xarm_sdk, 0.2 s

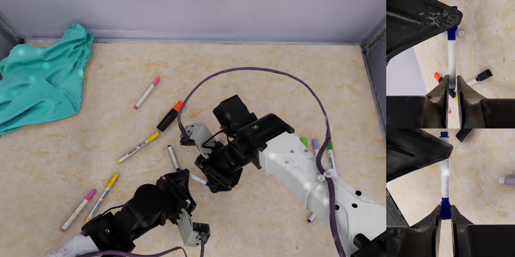R 273 -62 80, -19 53 -83, 82 -38 -43, 14. L 292 6 81, 49 -69 -54, -52 26 -81, 8. Camera 163 -17 747, 36 1 -93, 1 -100 -1
right.set_servo_cartesian([273.3, -61.8, 80.3, -152.9, -21.2, 54.7])
right.set_gripper_position(133)
left.set_servo_cartesian([291.7, 5.8, 81.1, -123.5, -13.1, -135.8])
left.set_gripper_position(83)

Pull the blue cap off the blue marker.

right.set_servo_cartesian([267.2, -75.0, 82.4, -152.4, -19.8, 54.9])
right.set_gripper_position(0)
left.set_servo_cartesian([291.4, 8.1, 81.5, -124.3, -12.4, -134.1])
left.set_gripper_position(0)
